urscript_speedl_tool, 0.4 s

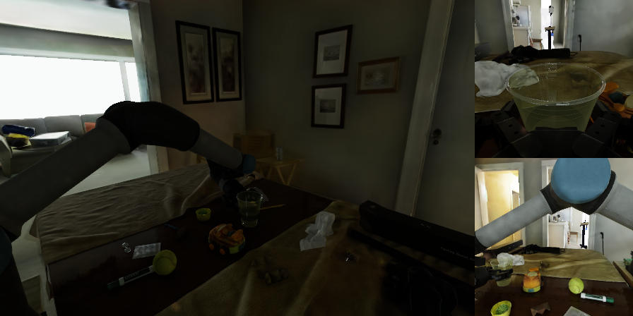R 40 395 763, 48 18 -86, -87 0 -49, 85. Camera 477, 0 26 96, 100 2 0

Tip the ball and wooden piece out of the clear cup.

speedl(in_tool([-0.039, 0.000, 0.006, 0.00, 0.00, 0.00]), a=5)
rq_move(0)
